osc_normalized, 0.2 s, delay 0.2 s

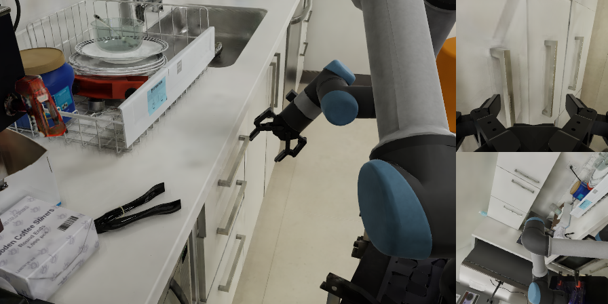R 558 -408 -110, 55 31 -78, -76 -22 -62, 85. Camera 111 563 556, 42 -73 -54, -87 -50 0

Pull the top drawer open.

[0.058, 0.027, -0.048, 0.000, 0.000, 0.000, -1.00]
